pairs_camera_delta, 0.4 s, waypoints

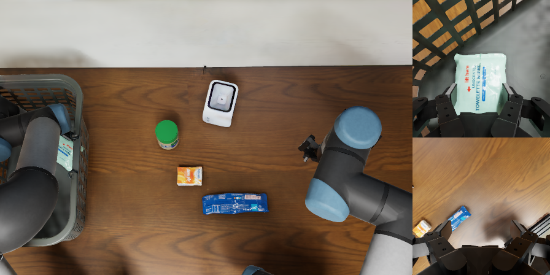R 267 76 1098, 2 33 94, 75 62 -23, 85. L -432 30 1427, 45 43 78, -54 83 -14, 60. Camera 1412, 0 -32 -95

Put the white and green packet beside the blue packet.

R: position x=+0 y=+0 z=+0 | L: position x=+1 y=-31 z=-96 rotation rx=-0.6 ry=+0.0 rz=+0.0 grip=-13
